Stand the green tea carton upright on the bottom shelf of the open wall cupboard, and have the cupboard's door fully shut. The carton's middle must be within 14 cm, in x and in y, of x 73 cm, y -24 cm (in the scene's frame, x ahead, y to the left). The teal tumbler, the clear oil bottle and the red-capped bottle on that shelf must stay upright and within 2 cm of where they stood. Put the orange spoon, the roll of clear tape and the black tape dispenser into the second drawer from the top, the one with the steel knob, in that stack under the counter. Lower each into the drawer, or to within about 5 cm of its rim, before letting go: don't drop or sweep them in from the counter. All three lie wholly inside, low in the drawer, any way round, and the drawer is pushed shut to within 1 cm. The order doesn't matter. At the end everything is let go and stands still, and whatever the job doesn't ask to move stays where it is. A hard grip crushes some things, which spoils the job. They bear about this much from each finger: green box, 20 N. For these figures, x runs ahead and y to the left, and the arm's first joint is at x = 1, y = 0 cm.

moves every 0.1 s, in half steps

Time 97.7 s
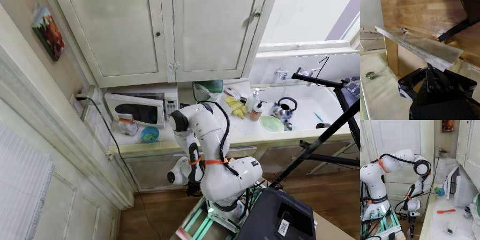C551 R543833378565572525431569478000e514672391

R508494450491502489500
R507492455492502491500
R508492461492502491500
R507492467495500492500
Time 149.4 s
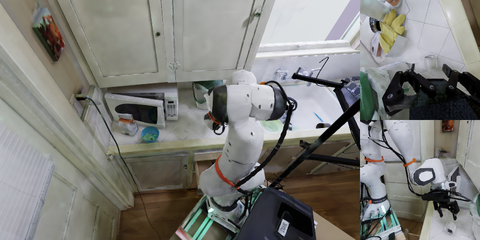C551 R560740450519592534462539416084e550603349

R508512512496494498500
R504512507496494498500
R505512504496496498500
R504512502495496496500
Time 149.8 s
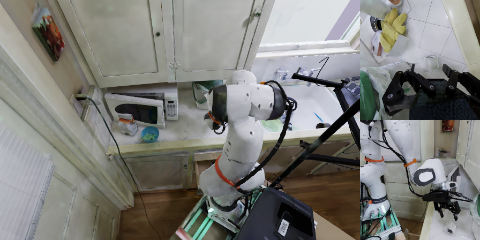C551 R560740451518592534463539416084e550603349

R504512502495496496500
R504510502495496496500
R506508501
R504504500
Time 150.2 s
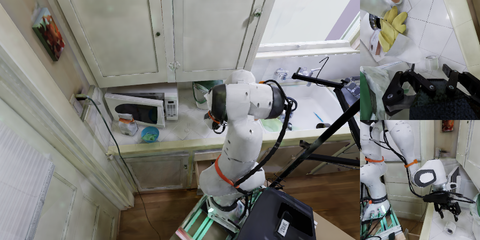C551 R560742451519592534466538414084e550603351

R503500498
R502498496
R502498496
R502496496
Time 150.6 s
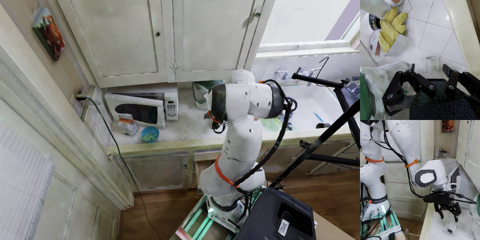C551 R560742451519592533466538414084e549604351

R501496497
R499496498
R499496498
R499496498
R499496498
R481520493493502497500
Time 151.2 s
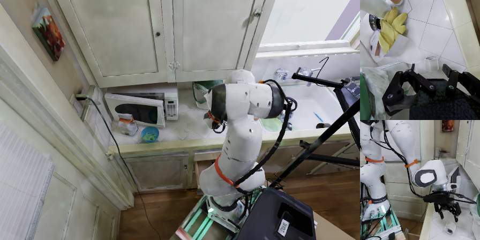C551 R561742451520593532466537414084e549604351

R466542491488504493500
R460546493488504493500
R471558507493502497500
R487562518497500499500
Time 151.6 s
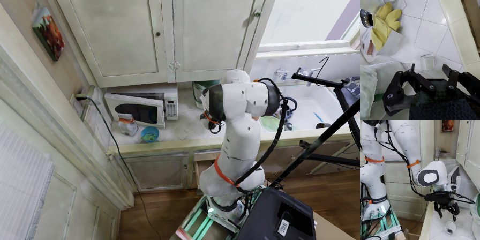C551 R556746449522594528466534412084e547605353

R502562522498498501500
R503554524
R502548525
R503540524505498504500
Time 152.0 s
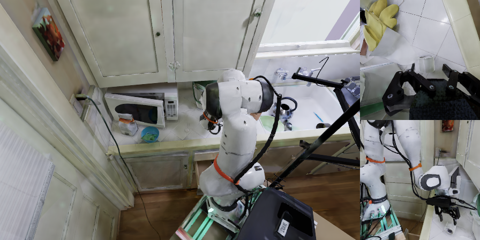C551 R556753450523594525467532411084e546608359

R502536522507498503500
R504534521507498503500
R505534518507500503500
R502534518
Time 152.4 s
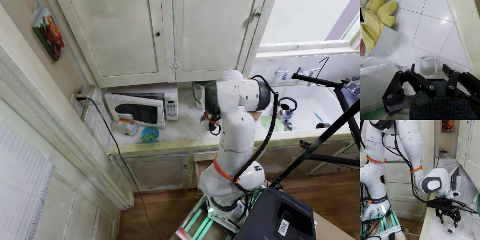C551 R557756452522594526467532411084e546610363

R500530519
R498524515
R497520514
R498516511
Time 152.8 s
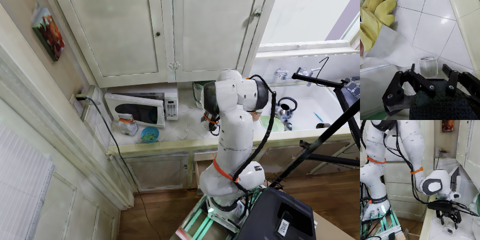C551 R557758453522594526467532411084e545611365

R498514511
R498512511
R497512509
R497512507
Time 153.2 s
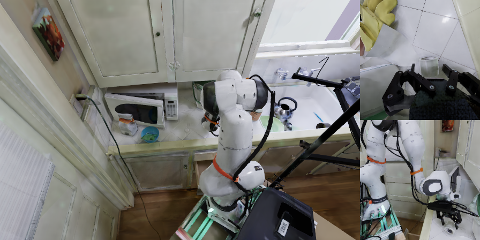C551 R557759453522594527467533412084e545612366

R498510504
R499504503
hold
hold
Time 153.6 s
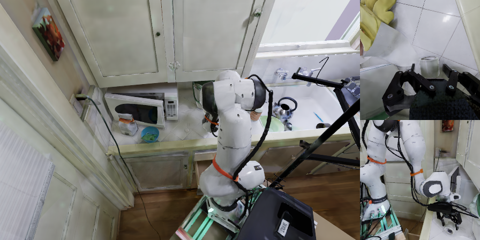C551 R557760454521594528467534412084e545613367

hold
hold
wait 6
R501498497500500500460
R501498497500500500460
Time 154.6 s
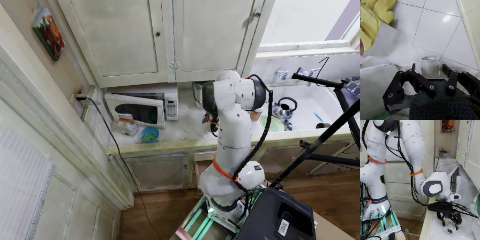C551 R557760454521594528467534412076e545613367

R501498497500500500460
R499498498500500500460
R499498498500500500460
R499500498498500501460
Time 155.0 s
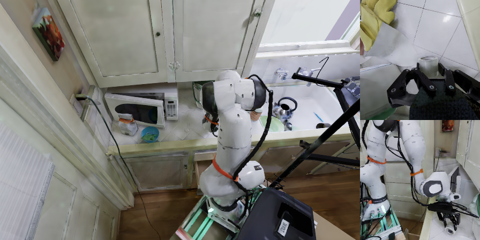C551 R557760454521594528467534412059e545613367

R499500498498500501460
R499500498498500501460
R499500498
R501500497
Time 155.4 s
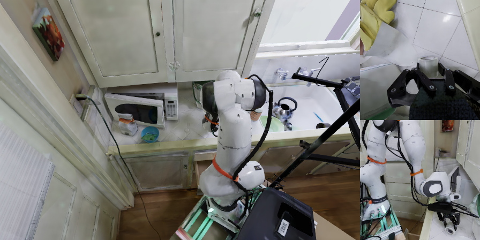C551 R557760454521594528467534412059e545613367

hold
hold
hold
hold
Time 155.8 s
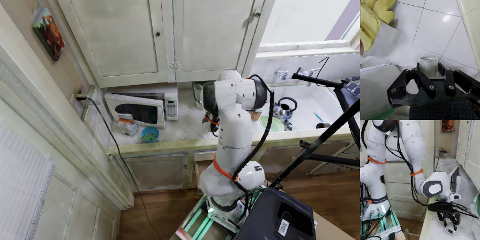C551 R557760454520594528467533412059e545613367

hold
hold
hold
hold
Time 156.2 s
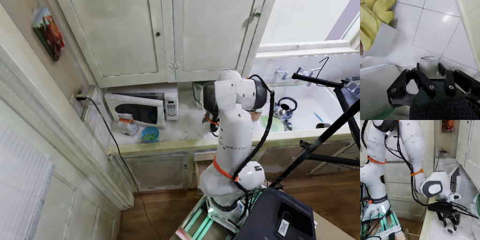C551 R557760454520594528467533412059e545613367

hold
hold
hold
R495470492505508497490
R492440484509516496490
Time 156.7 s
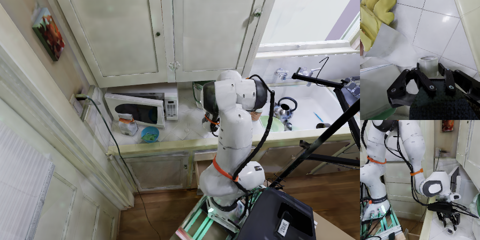C551 R557759454521594527466533412059e545612365

R491432468511520495490
R491434453512518492490
R497454459508514495490
R501474471508508497490
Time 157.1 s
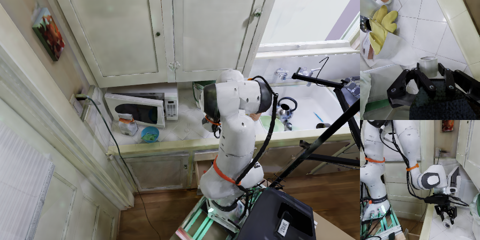C551 R556751449526592529460538416059e544607357

R503488486504504500490
R504496495
hold
hold
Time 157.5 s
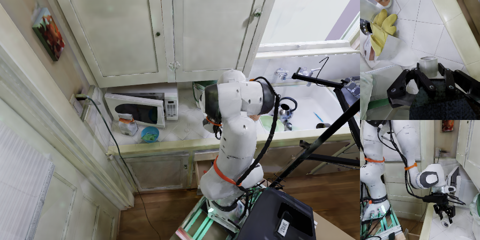C551 R556750447526592530459538417059e545606355

hold
hold
hold
R498500504
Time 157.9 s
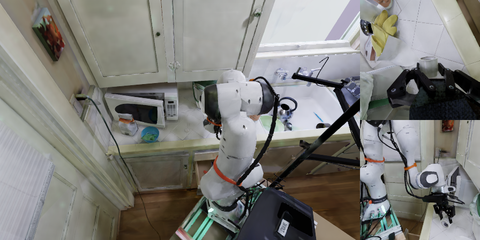C551 R556750447527591530459539418059e545606355

R499500503
R500500504
R495502474499510498490
R490502444498522497490
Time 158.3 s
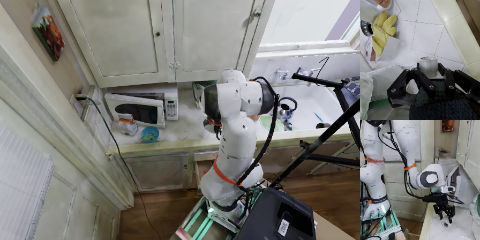C551 R556750447527591530458539418059e545606355

R485502414494530494490
R487498425494524494490
R488490418496524493490
R489488412495528492490
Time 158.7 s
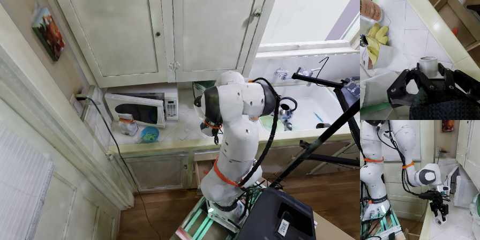C551 R554751437533591524448539424059e544604350

R487488399495532489490
R487488416495524492490
R484488413495524489490
R486488407494528487490
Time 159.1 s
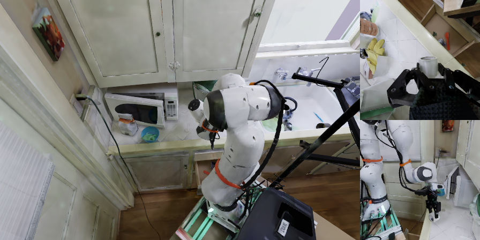C551 R552750425541590518441541431059e545601344

R484488397495532484490
R476492389494534483490
R476496385494534483490
R476498385495534482490
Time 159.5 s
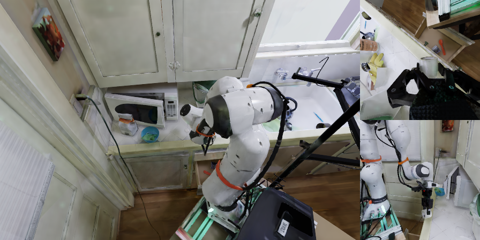C551 R549750414549586511435545439059e545600340

R478516391495526482490
R476532396497520481490
R477546401497516481490
R486542423495512484490
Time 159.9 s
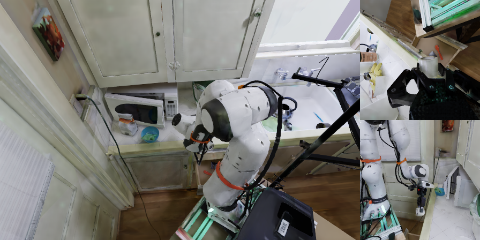C551 R545753399558581507433552446059e541600340

R488556437495506484490
R488570448495500484490
R485584448496496483490
R487574461499494487490
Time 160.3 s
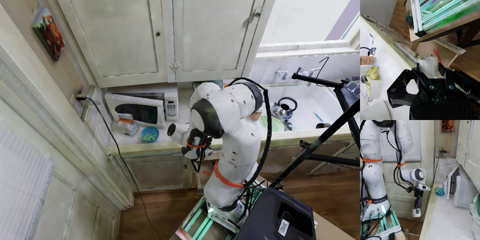C551 R543761391563577507437556446059e533604345

R484586472500490488490
R485594481500486488490
R484606482500482488490
R486592483499486491490
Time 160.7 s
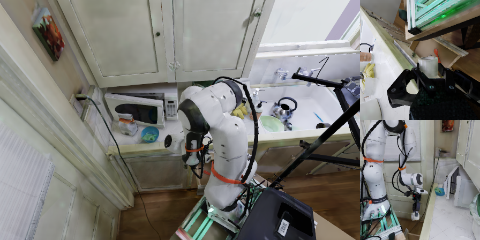C551 R542770388566574513443560444059e524609352

R495598484498486489490
R504602488497486488490
R510612489497484485490
R509598487497488488490
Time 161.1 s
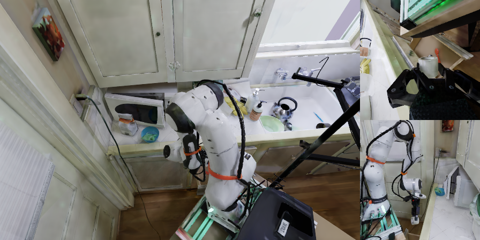C551 R543782387569570520452564440059e512621361

R520600490496490486490
R528602492495490484490
R539606494495490482490
R536590493496492483490
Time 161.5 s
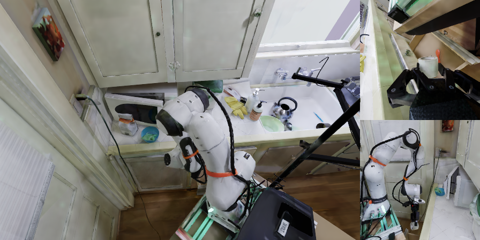C551 R546794387573565523460567438059e502634367

R547588499496494483490
R556586502497494481490
R565586506498494478490
R557572504497494481490
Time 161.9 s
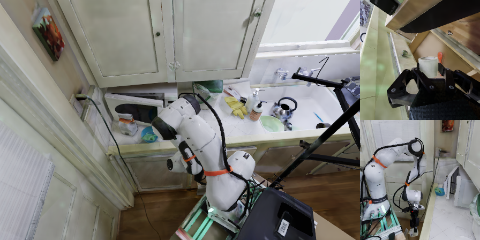C551 R553804388577559525467570436059e496647371

R562572503498496478490
R567572505498496478490
R575576506498496475490
R565566501497496481490
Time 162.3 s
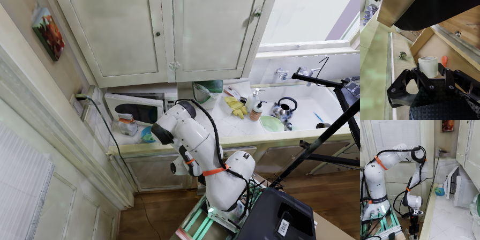C551 R562811390581552526475572436059e493660374

R568570499497496481490
R571572500496496479490
R577572501498498478490
R567566497497498481490
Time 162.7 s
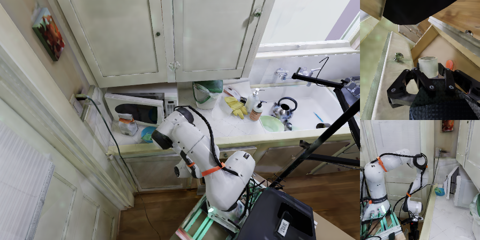C551 R571818393585544529483575436059e492673376

R564564492495500482490
R557558489495502484490
R553552487495504484490
R549546483494504487490
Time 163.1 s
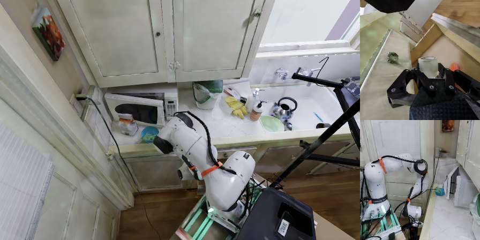C551 R577824395587539532490576436059e492684376

R545542481494506487490
R540536477492506488490
R536532475494508490490
R533530474492508491490
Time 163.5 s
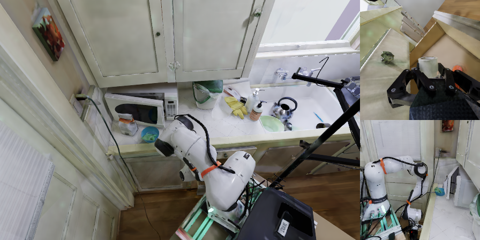C551 R580828397587536533493577436059e493689376

R532528472492508491490
R534528471491508489490
R531524471492510491490
R527522468492510491490e527526520
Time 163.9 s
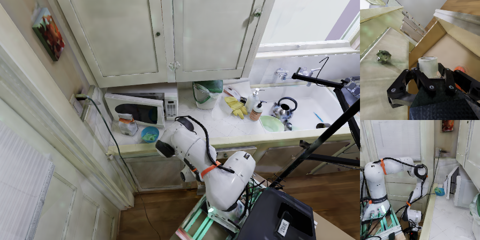C551 R582829398588534534495577436059e494692376

R523518466493510493490e527520520
R520516464491510494490
R516516461490510495490
R514516463490510495490
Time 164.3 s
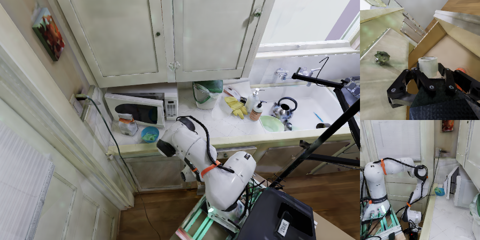C551 R584830397589533533495577436059e496693378

R512514466492508495490
R509510477495506496490
R506504487
R502500496
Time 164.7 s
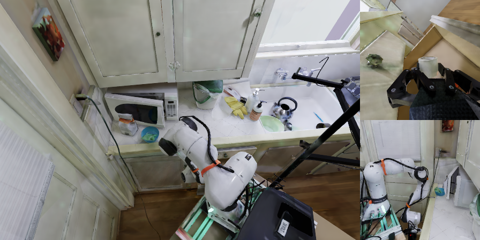C551 R585832393590533529494575434059e498695379

hold
R497496502
R497496502
R498496501
R498496501
R498496501
R498496501
R498496501
R498496501
hold
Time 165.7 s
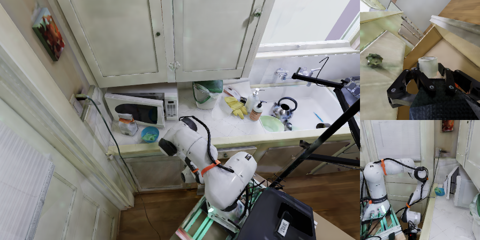C551 R585832393590532529494575434059e498695379

hold
R500496500501500502518
R502496499501502502519
R502496499501502502519
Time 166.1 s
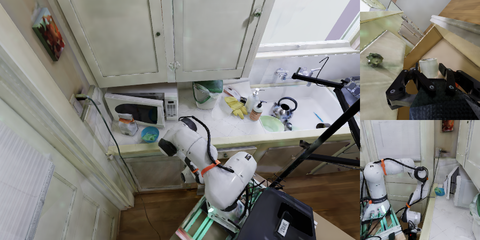C551 R585832393590532529495575434070e497695379

R502498499501502502512
hold
hold
hold
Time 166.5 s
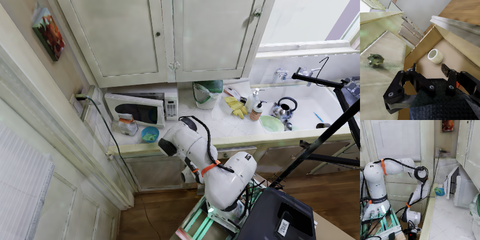C551 R585831393590532529495575434078e497694379

hold
hold
hold
hold
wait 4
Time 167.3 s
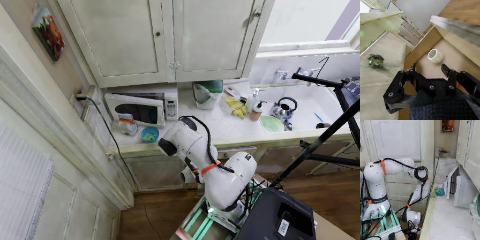C551 R585831393590532529494575434078e497694379

hold
hold
hold
R476486492503502505485
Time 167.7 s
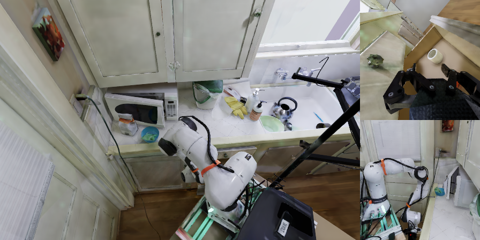C551 R585831393590533529493575434076e497694379

R450474482508506509485
R426460476510508512488
R432462479508506509500
R426454476509504511486
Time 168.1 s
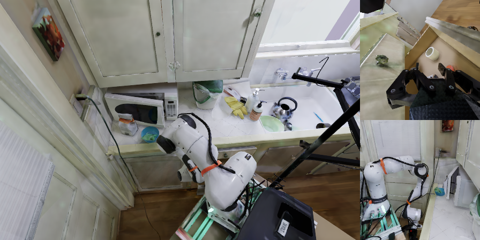C551 R577829391589537526486577438061e496687379

R424450475509504511486
R418446469513506513488
R434456476508504509500
R433456469510504508484
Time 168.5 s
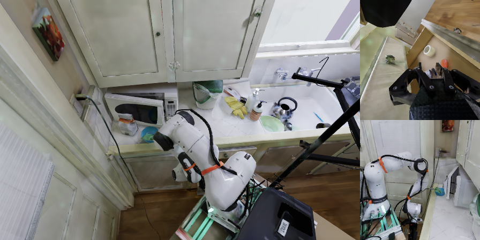C551 R567823387588541525479579442047e493678377

R431456463509504506484
R424454456510506505487
R441460467509502503500
R444462457508500497490
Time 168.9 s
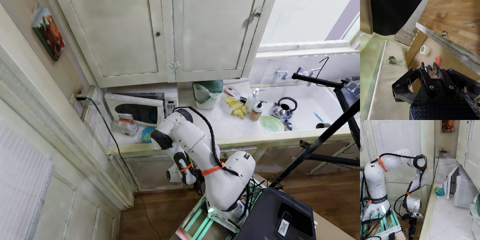C551 R557820381586545522472579446031e491672374

R449466447506500491489
R446470435507500488491
R447478425506496484491
R452482421504494481491
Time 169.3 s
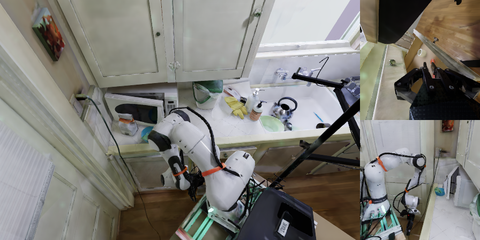C551 R550817371588543521473581447016e488670370

R460488423502494477493
R464498421504494476488
R466508422503494475488
R469514425503492475490
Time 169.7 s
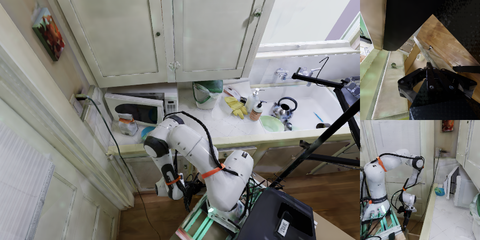C551 R544816358591536521480582447000e483674365

R479538442506488480500
R490554459511484484500
R497562473514482489500
R502550485512486490500
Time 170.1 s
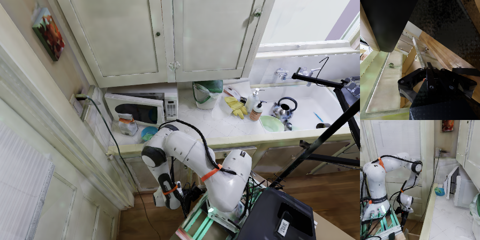C551 R543822351591532526486584448000e479682359

R503544498512486492500
R503538508511486495500e485554458
R501534516511486495500e487548461
R501532521509486496500
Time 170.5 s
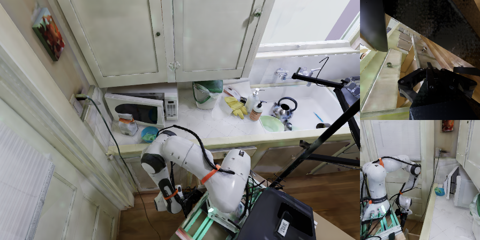C551 R544827350591530530488586450000e478689355

R502530518509486496500
R503530515509488499500
R503530515509488499500
R503530515507488500500
